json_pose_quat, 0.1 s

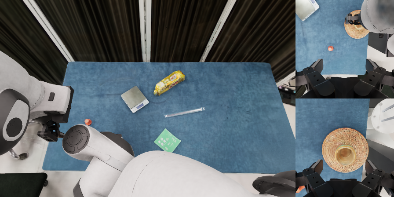R 250 140 110, 0 -1 -100, -100 -2 0, 85. L 329 244 308, -1 -2 -100, -100 1 1, 85. Camera 174 -29 843, 40 1 -92, 0 -100 -1
{"right": {"position": [0.250, 0.140, 0.110], "rotation": [0.002, 0.713, -0.702, 0.005], "gripper": 0.085}, "left": {"position": [0.329, 0.244, 0.308], "rotation": [0.011, 0.705, -0.709, 0.003], "gripper": 0.085}}

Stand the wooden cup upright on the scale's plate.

{"right": {"position": [0.251, 0.144, 0.097], "rotation": [0.002, 0.709, -0.705, 0.002]}}
